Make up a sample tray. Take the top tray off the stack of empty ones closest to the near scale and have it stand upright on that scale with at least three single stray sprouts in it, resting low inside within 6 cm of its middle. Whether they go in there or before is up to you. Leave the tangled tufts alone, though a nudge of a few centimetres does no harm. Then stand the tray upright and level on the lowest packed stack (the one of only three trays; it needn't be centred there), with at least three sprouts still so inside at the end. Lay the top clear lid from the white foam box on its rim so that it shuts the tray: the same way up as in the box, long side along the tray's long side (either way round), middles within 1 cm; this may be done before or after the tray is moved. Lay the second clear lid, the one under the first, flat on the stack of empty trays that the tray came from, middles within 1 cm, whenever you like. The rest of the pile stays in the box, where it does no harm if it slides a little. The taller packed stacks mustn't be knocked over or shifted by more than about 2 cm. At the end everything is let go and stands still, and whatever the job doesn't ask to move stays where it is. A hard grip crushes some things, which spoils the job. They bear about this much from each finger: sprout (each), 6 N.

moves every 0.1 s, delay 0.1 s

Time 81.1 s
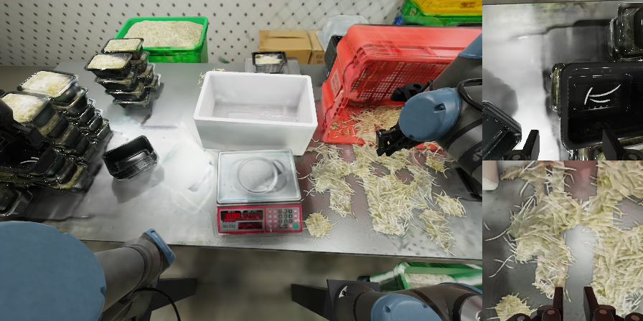C559 R606626330500600500600500495022 L345607331470595505406469516060

L511471495
L503492498
hold
hold
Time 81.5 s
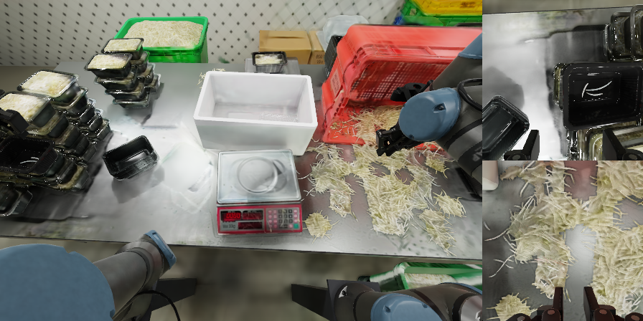C559 R606626330500600500600500495022 L349595329469595506406469516060

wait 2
L501500502500501500500
L504499508499504499500
L509499517498510499500
L515497527498516498500
L521498536498521498500
L527497544498526497500
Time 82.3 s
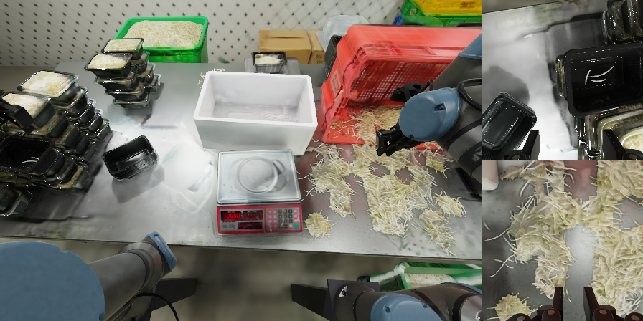C559 R606626330500600500600500495022 L354595337472596508410471532060

L534498550497530497500
L542498555496534497500
L551499559496538498500
L560500562497541497500
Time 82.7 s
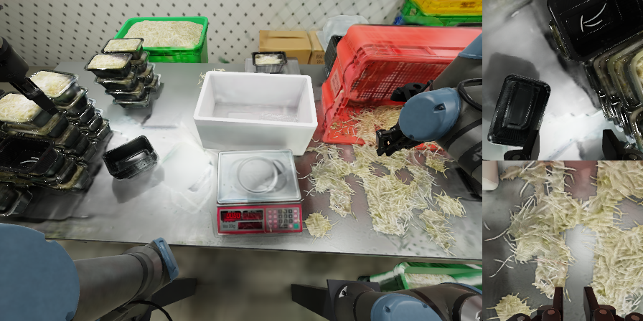C559 R606626330500600500600500495022 L365594353479597513426475562060

L569501563497544497500
L578503563498546497500
L587505561498548498500
L596508557499549497500
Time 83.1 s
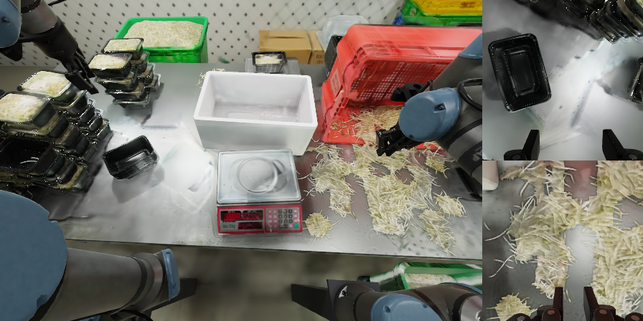C559 R606626330500600500600500495022 L390594376491598518469480593060

L604510551499549497500
L610513544499550497500
L615515536500550497500
L618516528501549497500
